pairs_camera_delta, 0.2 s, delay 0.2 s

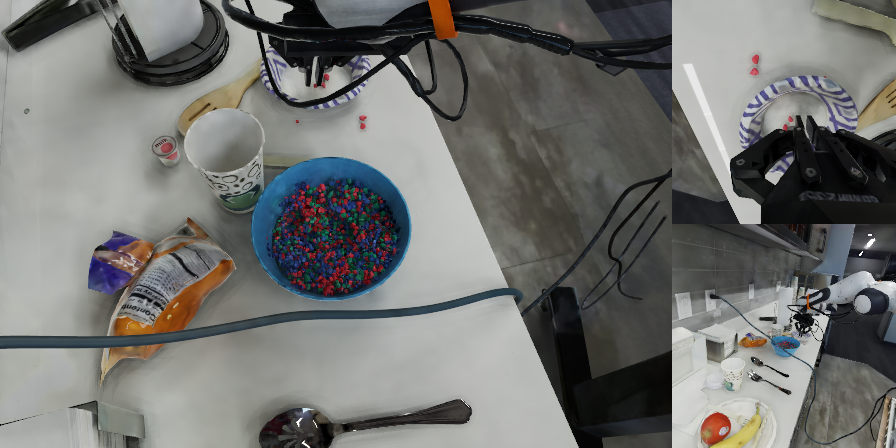R -31 -209 679, -14 39 91, -98 8 -18, 12. Camera 539, 1 -46 -89

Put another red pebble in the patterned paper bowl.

position x=-1 y=-1 z=+0 rotation rx=+0.1 ry=+0.1 rz=-0.5 grip=-1
